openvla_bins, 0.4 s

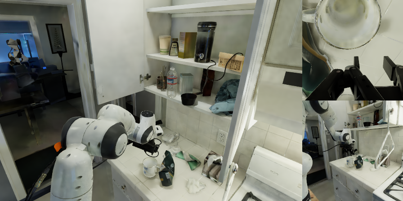R -12 341 1154, 2 79 61, -91 -24 35, 45. Camera 895, 0 -92 -39

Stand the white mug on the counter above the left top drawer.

103 143 103 106 125 94 131
